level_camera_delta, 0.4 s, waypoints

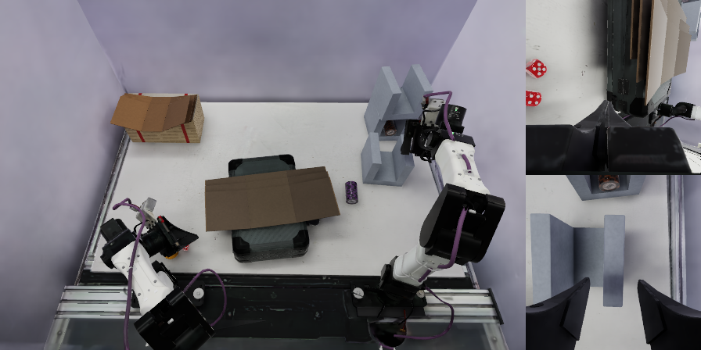R 443 786 596, 7 71 70, 99 1 -11, 58. L -217 852 345, 58 48 66, 58 -81 8, 0. Camera 949, -2 84 54, 100 2 0

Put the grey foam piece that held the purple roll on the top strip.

R500540522500500499501 L500499500500500500500
